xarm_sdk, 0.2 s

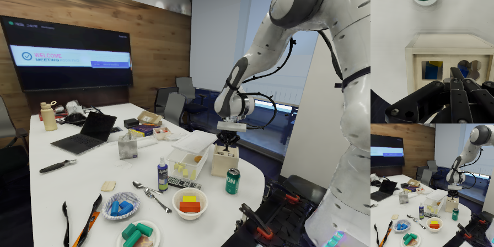R 502 -210 176, -1 -1 -100, 82 56 -1, 0. Camera 43 505 609, 71 -62 -34, -65 -76 3
arm.set_servo_cartesian([501.7, -210.2, 176.0, -179.2, 0.4, 124.4])
arm.set_gripper_position(0)

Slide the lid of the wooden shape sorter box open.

arm.set_servo_cartesian([508.5, -210.9, 172.6, -180.3, 0.1, 123.7])
arm.set_gripper_position(1)
